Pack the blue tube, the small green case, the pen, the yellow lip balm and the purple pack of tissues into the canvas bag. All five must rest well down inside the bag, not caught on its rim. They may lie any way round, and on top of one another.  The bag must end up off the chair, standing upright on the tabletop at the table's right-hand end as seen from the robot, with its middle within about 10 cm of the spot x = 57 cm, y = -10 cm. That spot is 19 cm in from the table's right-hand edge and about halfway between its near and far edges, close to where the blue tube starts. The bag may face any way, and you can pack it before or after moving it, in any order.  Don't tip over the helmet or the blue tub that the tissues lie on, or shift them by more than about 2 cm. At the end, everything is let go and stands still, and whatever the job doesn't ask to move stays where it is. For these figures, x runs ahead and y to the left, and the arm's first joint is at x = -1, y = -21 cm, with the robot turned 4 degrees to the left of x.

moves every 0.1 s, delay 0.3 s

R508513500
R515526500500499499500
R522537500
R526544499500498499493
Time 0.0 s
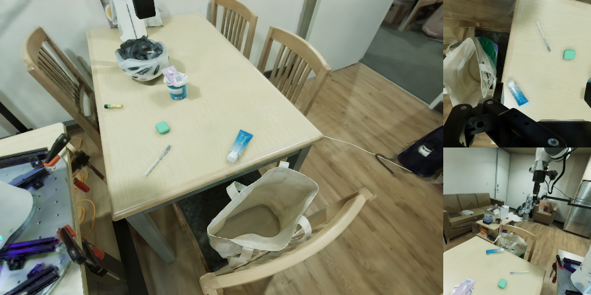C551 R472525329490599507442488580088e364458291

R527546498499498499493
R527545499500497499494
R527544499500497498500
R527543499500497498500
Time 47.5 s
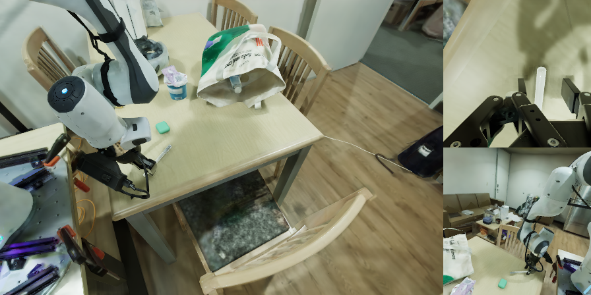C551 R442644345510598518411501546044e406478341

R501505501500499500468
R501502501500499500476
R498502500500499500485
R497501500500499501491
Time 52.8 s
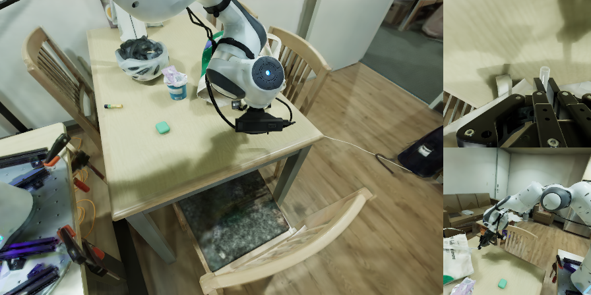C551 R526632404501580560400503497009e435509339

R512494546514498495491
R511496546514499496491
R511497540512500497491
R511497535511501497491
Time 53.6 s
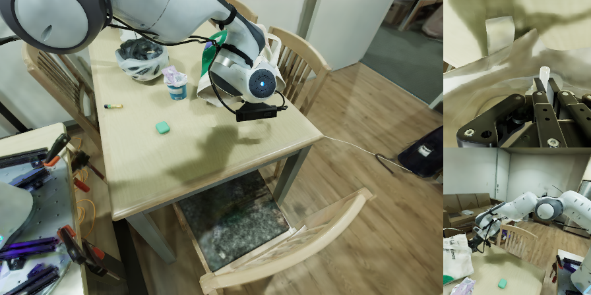C551 R525634432499564577401510490009e439524341

R512492511505502499491
R511492510505502499491
R510492510505502499491
R509492509505502499491
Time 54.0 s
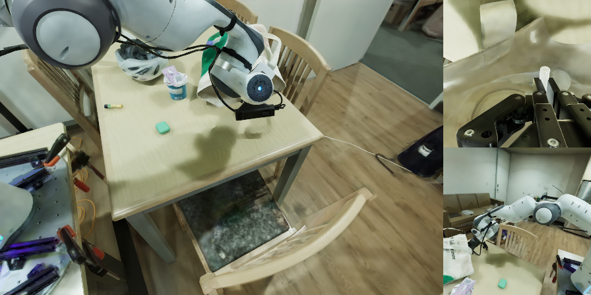C551 R525635438499560580401511491009e440529342

R509492508505501499491
R509492508504501499491
R510492505504501499491
R509491503503502499491
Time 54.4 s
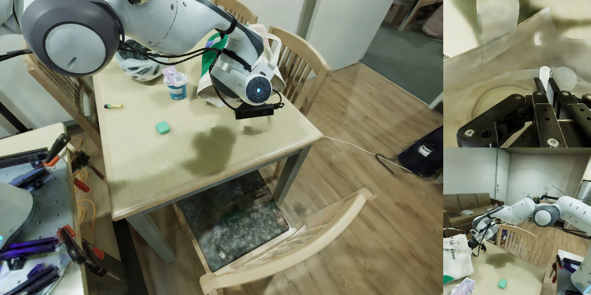C551 R525636441499557582401512491009e440533343

R509491500503502499491
R508490499502501499520
R508490499502501499520
R508490498502501500520
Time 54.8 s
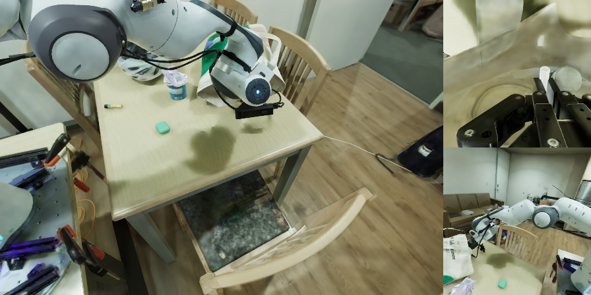C551 R526636443500556583401512492009e440535343

R507492498501501500512
R505495497
R502498498
hold
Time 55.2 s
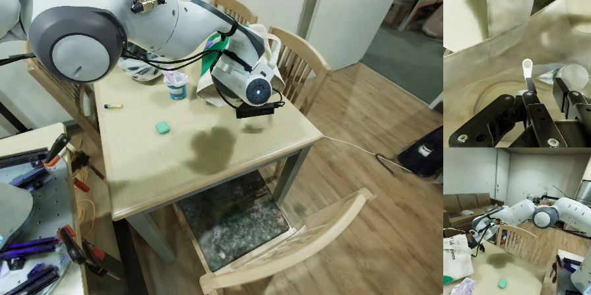C551 R527634443501554584401513492027e440535342

R498500500
R498500500
hold
hold
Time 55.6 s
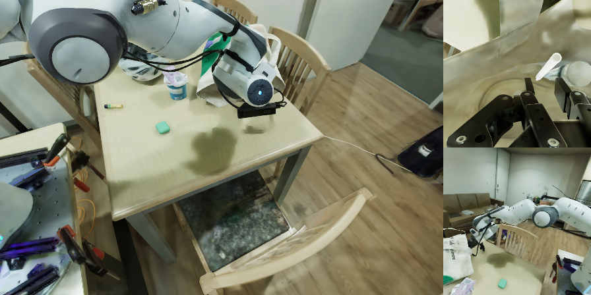C551 R528633443501553584401513493029e440535342

hold
hold
hold
hold
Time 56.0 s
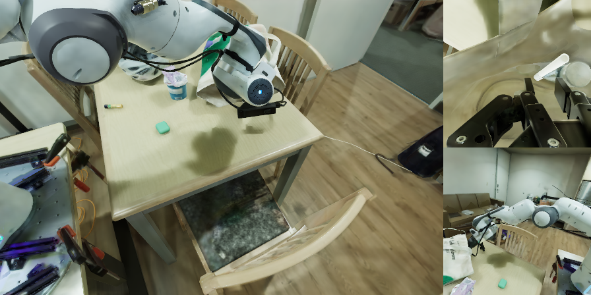C551 R528634443501554584401513492029e440534342

hold
R500497485496502502500
R500494470492503504500
R500492457488504505500
R497488449485505506500
R493485445483506506500
R489484446482506506500
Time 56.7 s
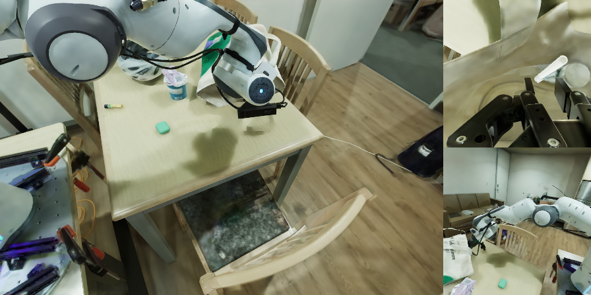C551 R529633440501557582401511493029e440532341

R481485447482504505500
R473487449481503505500
R469489452482503504500
R460492459486499502508
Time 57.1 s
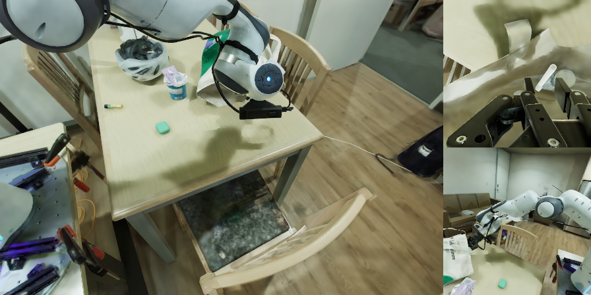C551 R530629424501569572400504497029e439519339

R453495466490495501508
R449497470493492500506
R447499473494490498507
R446500475495489497507
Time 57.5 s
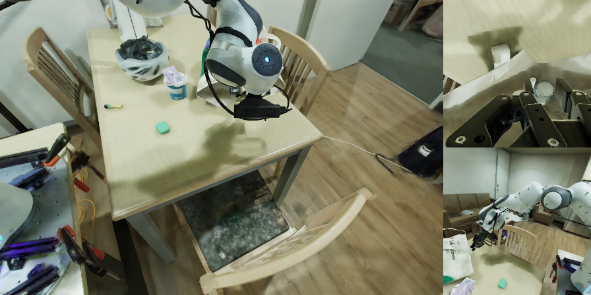C551 R523627414498578562400500497034e435508339

R447499477496489497505
R446498478496488497506
R447497479496488497507
R448497480497488497506
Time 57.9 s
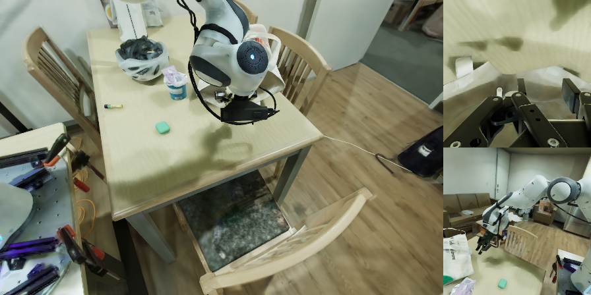C551 R510627407492581558401498489045e430499338

R448496480497488496507
R449496480497488496507
R450496481497488496505
R450496481497488496506
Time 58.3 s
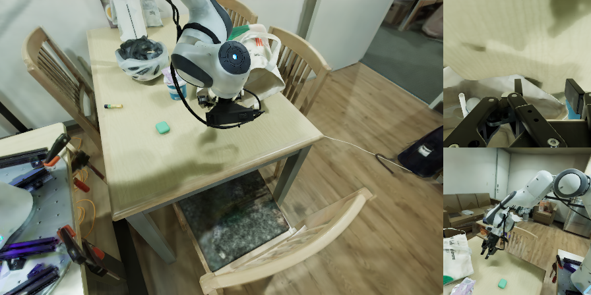C551 R495628402486583554402498478052e426492337

R450496481498488496507
R451496481498488496506e482477488
R452496481498488496507
R452495481498488496507
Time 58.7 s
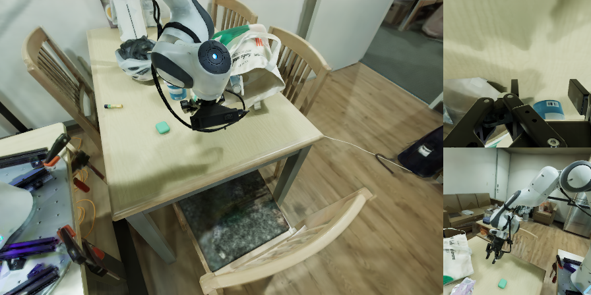C551 R481629397481585549405498468061e421486336

R454495482498488497505
R456500484498489497505
R460504488498490496505
R465506492499491496505
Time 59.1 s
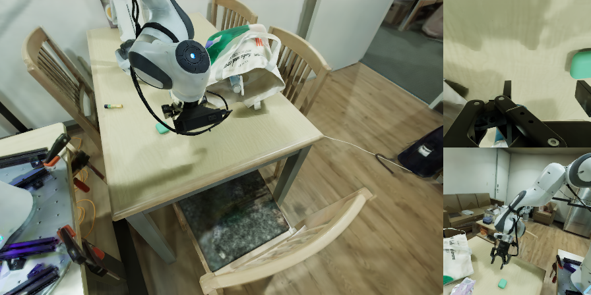C551 R464630392476587544410497456072e416481334

R471507495499492496500
R481508501500495497500
R489508505501497497500
R495508507502499497500
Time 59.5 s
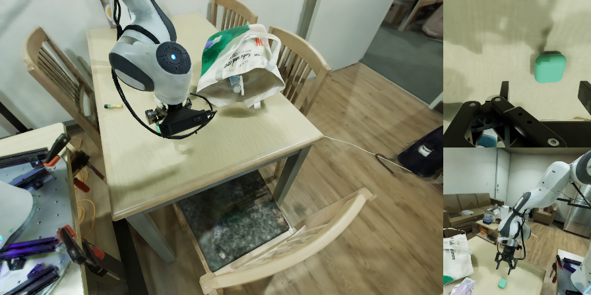C551 R453632388473588539414497449077e413478333

R498509508502499497500
R500511507502500497500
R500513508
R500513508
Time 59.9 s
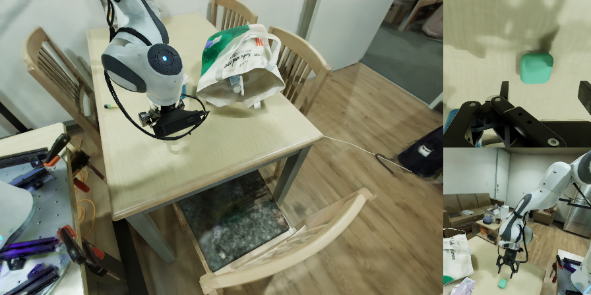C551 R448634388472588538416497446077e413478334

R501513509
R503510508
R505508508
R507506509
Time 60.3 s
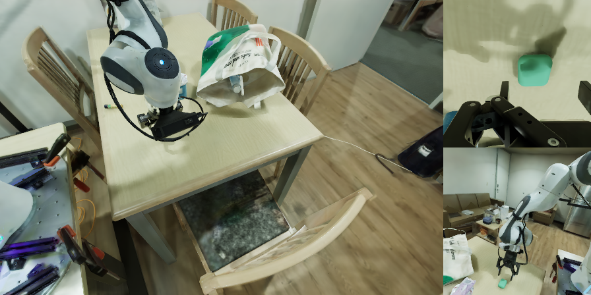C551 R446636389473588538416497446077e413479335

R507505509
R507504509
R507504509
R506504507
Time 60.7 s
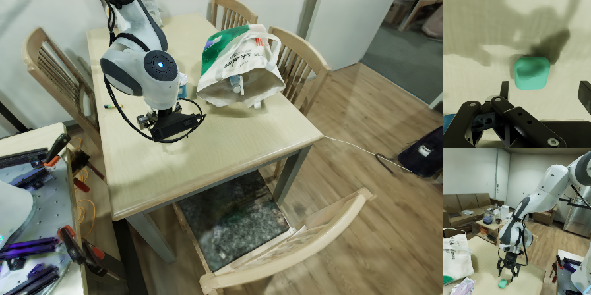C551 R446638389472588538416497446077e414480336

R504504505
R502503503
hold
hold
